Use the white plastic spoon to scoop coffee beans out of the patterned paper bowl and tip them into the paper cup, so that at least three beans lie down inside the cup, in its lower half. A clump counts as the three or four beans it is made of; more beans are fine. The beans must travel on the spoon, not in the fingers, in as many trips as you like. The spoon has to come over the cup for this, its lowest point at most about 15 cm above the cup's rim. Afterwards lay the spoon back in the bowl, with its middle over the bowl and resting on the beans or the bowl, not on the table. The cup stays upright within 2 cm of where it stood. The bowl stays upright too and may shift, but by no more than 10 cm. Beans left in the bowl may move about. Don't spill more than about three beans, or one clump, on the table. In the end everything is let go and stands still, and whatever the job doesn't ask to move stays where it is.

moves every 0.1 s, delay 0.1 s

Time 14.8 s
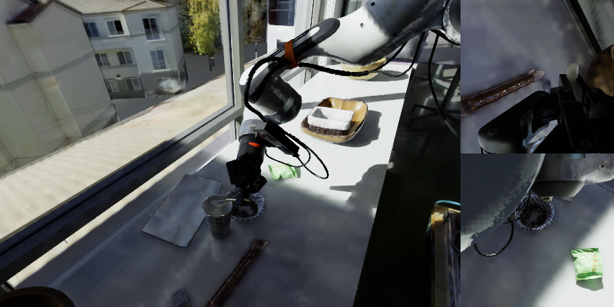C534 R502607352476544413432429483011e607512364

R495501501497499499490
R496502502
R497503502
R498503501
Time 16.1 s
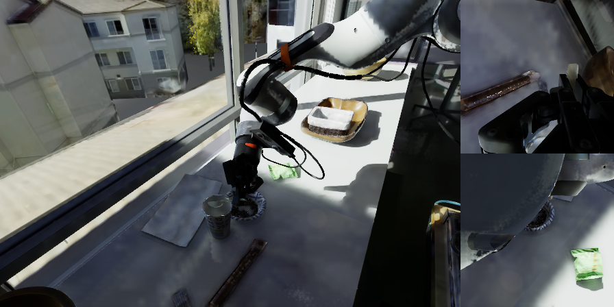C534 R500607352477540411432429485011e605515366

R502500500
hold
hold
hold
hold
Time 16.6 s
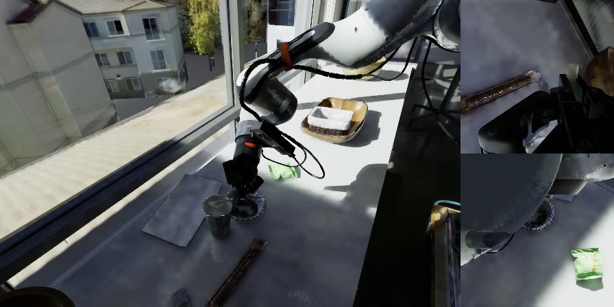C534 R500607352478541412432429484011e606515366

R502501499
R502501499
R502502499
hold
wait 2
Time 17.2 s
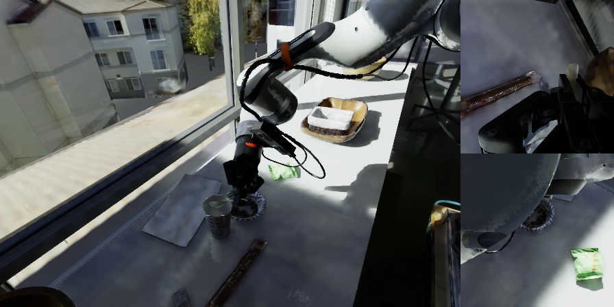C534 R500607352478541412431429484011e606515366

hold
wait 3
R502495504506497499490
R506489507511493497490
R510489512517490495490
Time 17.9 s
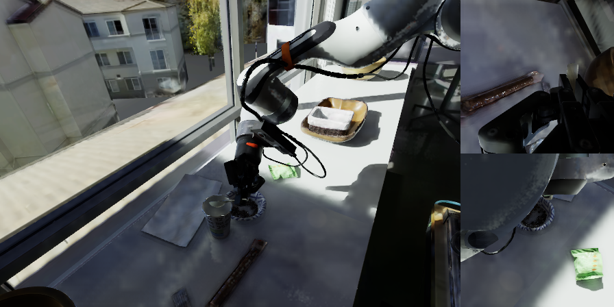C534 R501607352479543412431430482011e606514365

R512489517520488493490
R515492521521488492490
R518496524520488492490
R519500525520488491490
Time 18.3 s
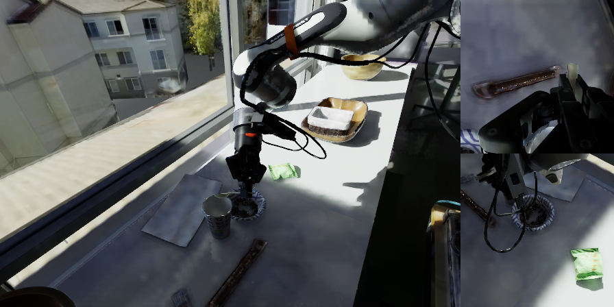C534 R506605357492562422431440460011e606509360

R519504525520488491490
R518508524520489490490
R517511522520489490490
R516516522521490490490
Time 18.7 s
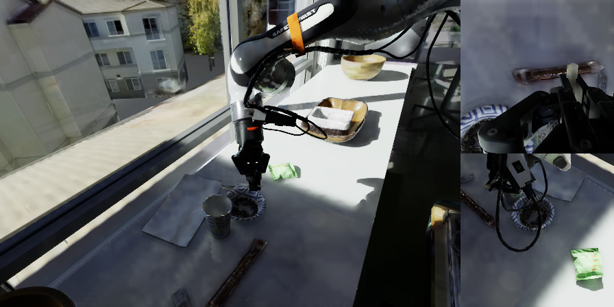C534 R512607364506578438432457440011e606507356

R515520522521490491490
R514527523522491491490
R513534522523491492490
R512542518519493493490
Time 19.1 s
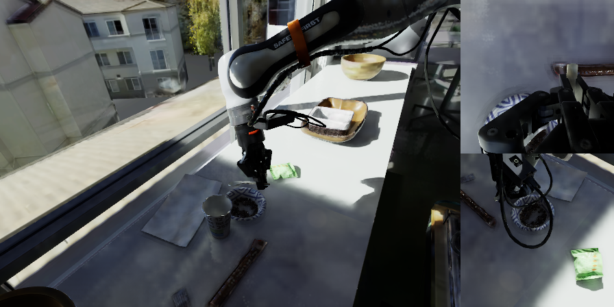C534 R518613372521590461438482424011e604506352

R510548513515495494490
R508549510512496495490
R504551508508498497490
R501550506505499498490
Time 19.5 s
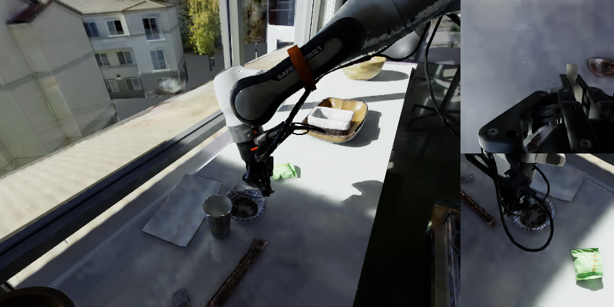C534 R522623375528593475441496419011e602507351

R498545504503499499490
R497537503
R496531501
R496527500
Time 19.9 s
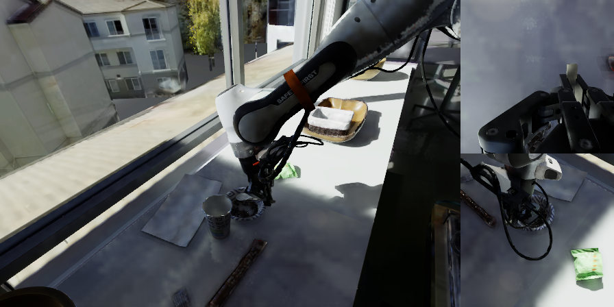C534 R523634376529593478442499419011e599510352

R497524499
R497522499
R497521499500500499490
R497520499
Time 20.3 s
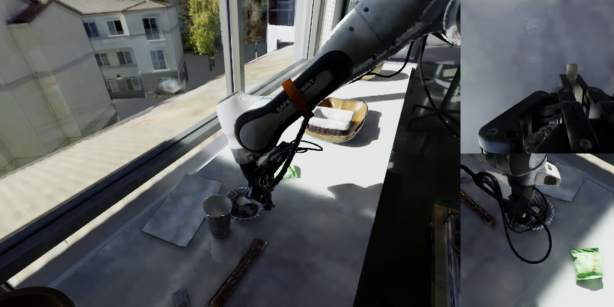C534 R523638376529593478442499419011e598511353

R496521499
R495521499
R495518500
R495515500
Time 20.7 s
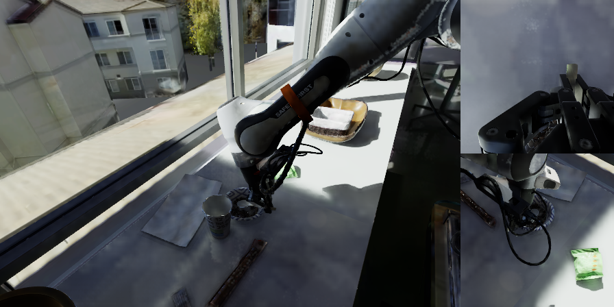C534 R523641376530593478442499418011e597512354

R495513500
R495511500
R495511500
R495510500
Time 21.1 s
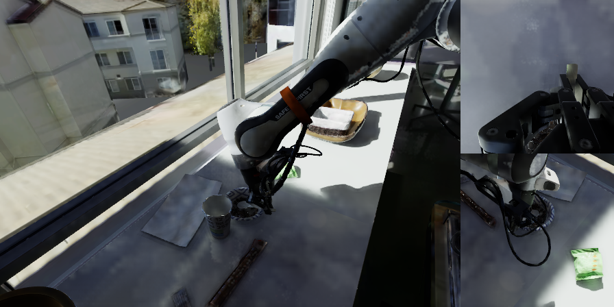C534 R523642376530593478442500418011e596513354

R495507500
R496503501
R496500501
R498499501
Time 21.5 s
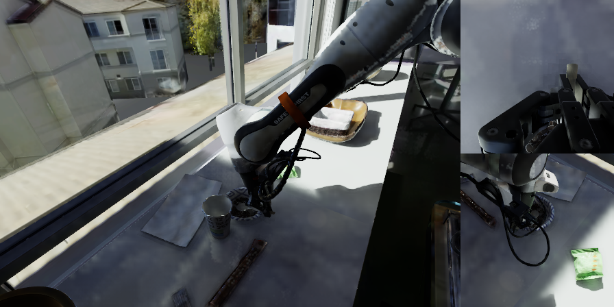C534 R523644376530593479442500419011e595514355

hold
hold
R501498499
R501498499
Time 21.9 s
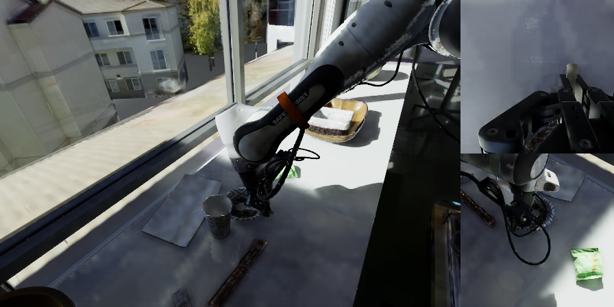C534 R522644376529593479442500419011e595515355

R501498499
R501499499
R502499499
R502499499
R502499499
R502499499
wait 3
R501499500500501500533
R501499500500500500533
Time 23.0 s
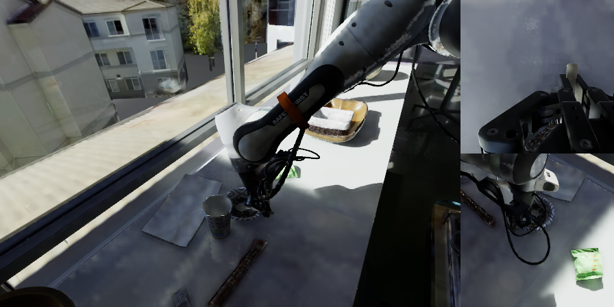C534 R522644376530593478442500419011e595515355

R501498500500500500532
R500498500500500500523
R501486500500500500514
R501474500500500500506
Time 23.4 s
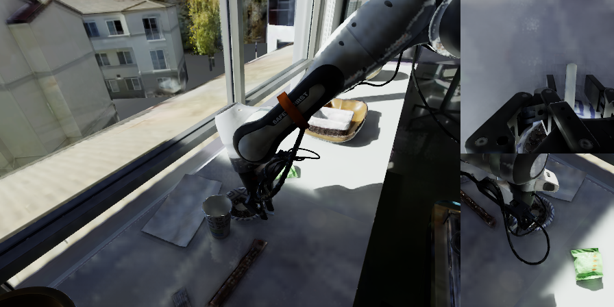C534 R522644376530593478442500419043e596514354

R505457497500500500540
R509444494500500501540
R517439488500501501540
R524439481500501501539
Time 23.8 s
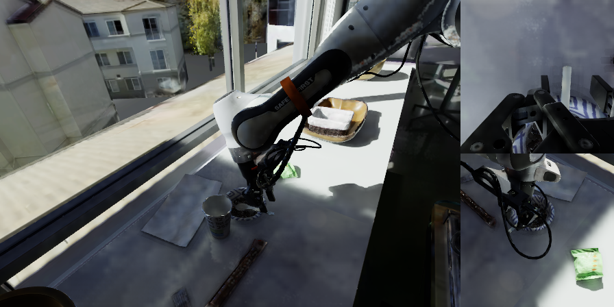C534 R523633376531593479442501418053e599510352

R535445472499501501530
R542451467498501501521
R535468472498501502513
R525483480
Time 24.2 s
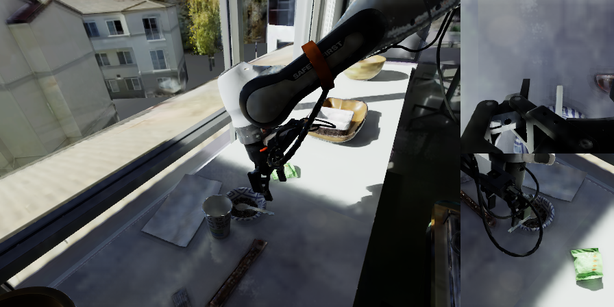C534 R530615371532593481442503418088e608500345

R516495487498501502500
R509502491497501502500
R504504493497501502500
R502503493497501503500
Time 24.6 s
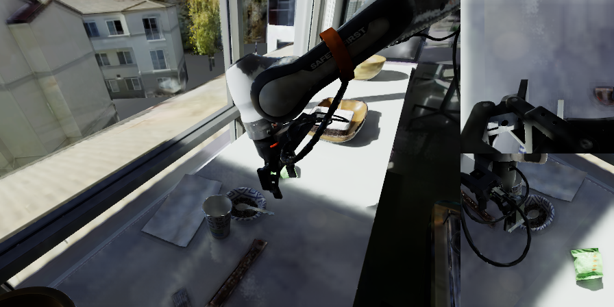C534 R534613369532593481442504419087e612497342

R500502495498500503500
R499501498499499503500
hold
hold
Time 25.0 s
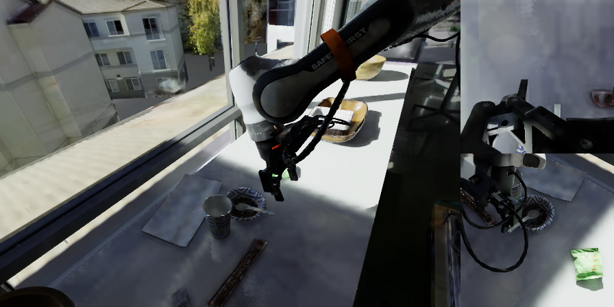C534 R534614367531593479441501419087e612497341

hold
hold
hold
hold
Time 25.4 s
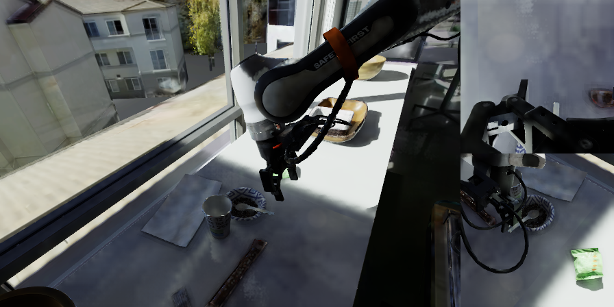C534 R534614367530593479442500419087e613496341

hold
hold
hold
hold
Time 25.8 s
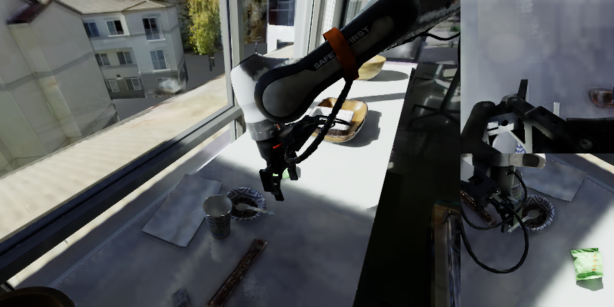C534 R534614367530593479442500419087e613496341

hold
hold
hold
hold
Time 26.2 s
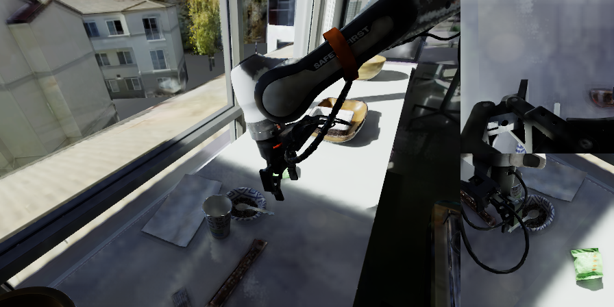C534 R534614367530593479442500419087e613496341

hold
hold
hold
hold
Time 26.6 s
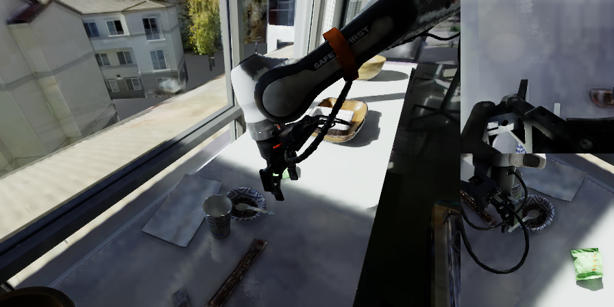C534 R534614367530593479442500419087e613496341

done
